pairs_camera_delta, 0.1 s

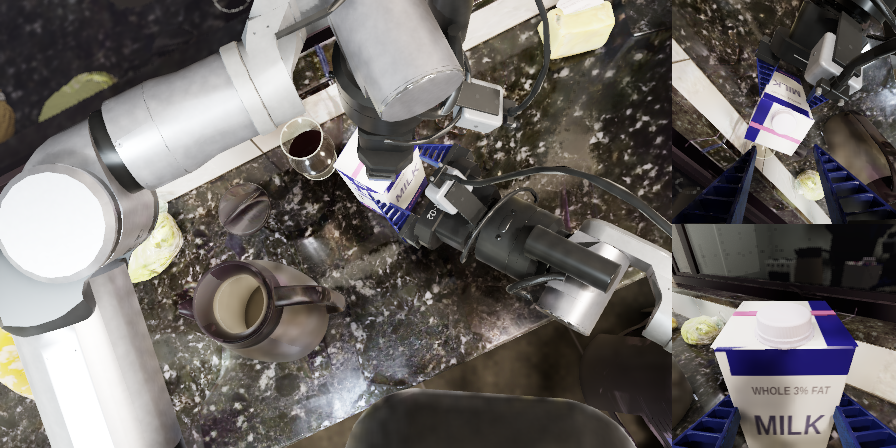R 71 -69 884, -79 -45 42, 53 -85 8, 75. L 58 -92 748, 13 19 97, -9 98 -18, 58. Camera 984, -18 -20 -96

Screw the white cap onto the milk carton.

R: grip=-10 | L: position x=-2 y=-3 z=-14 rotation rx=+0.0 ry=+0.1 rz=-0.2 grip=+1
